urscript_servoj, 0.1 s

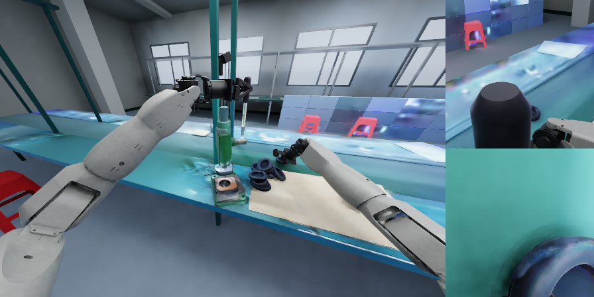R joints -57 -38 43 63 25 -18 66, 839 -336 23, 51 14 -85, 85 -18 49, 19. L joints 75 38 -48 -97 80 34 13, 662 -23 477, 42 -91 0, -91 -42 -1, 51. Torso joints -555. Base. Camera 147 59 506, 88 1 -48, 0 -100 0
servoj([-0.9958, -0.6623, 0.7450, 1.1077, 0.4385, -0.3194, 1.1445]) # right
rq_move(202) # right
servoj([1.3149, 0.6596, -0.8292, -1.6948, 1.3933, 0.5957, 0.2322]) # left
rq_move(110) # left
set_torso([-0.555])
set_base([0.000, 0.000, 0.0000])

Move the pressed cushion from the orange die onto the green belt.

servoj([-0.9958, -0.6587, 0.7481, 1.1052, 0.4424, -0.3199, 1.1441]) # right
rq_move(171) # right
rq_move(109) # left
set_base([0.000, 0.000, -0.0001])
